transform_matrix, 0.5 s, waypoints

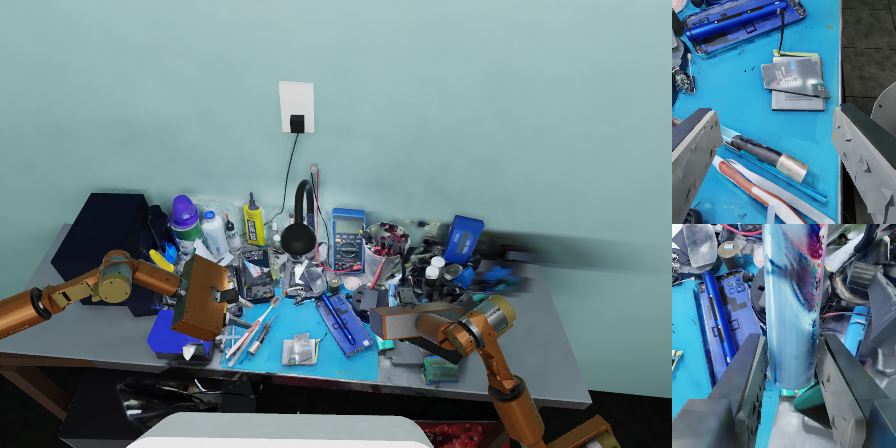R 471 -160 169, 63 20 -75, 19 -98 -10, 18. L 467 161 148, 6 -71 -70, -100 -8 0, 41. Camera -15 -23 960, 68 -1 -73, 1 -100 2
right matrix: 0.750 0.190 0.633 0.471 0.078 -0.977 0.201 -0.160 0.657 -0.101 -0.748 0.169; gripper: 0.018
left matrix: 0.055 -0.997 0.062 0.467 -0.702 -0.083 -0.708 0.161 0.710 -0.004 -0.704 0.148; gripper: 0.041

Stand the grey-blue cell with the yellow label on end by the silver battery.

right matrix: 0.280 0.330 0.901 0.435 0.091 -0.944 0.318 0.022 0.956 -0.007 -0.294 0.090; gripper: 0.011
left matrix: 0.234 -0.971 0.055 0.451 -0.929 -0.240 -0.283 0.161 0.288 0.015 -0.958 0.153
